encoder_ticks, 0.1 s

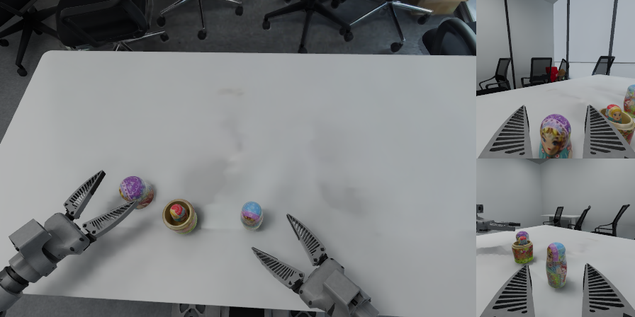R joints -120 -16 4 -125 5 5 36, 355 -60 90, 71 67 -23, 69 -72 1, 99. L joints 101 25 -25 -91 -29 -13 -59, 450 313 111, 79 -60 -12, -60 -80 0, 108. Camera 228 -6 745, 44 4 -90, 3 -100 -3
685,1865,2090,626,2107,2101,2453,99,3194,2333,1759,1008,1717,1895,1379,108

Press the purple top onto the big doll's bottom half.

679,1863,2093,621,2111,2093,2456,100,3191,2337,1759,1016,1710,1892,1376,110
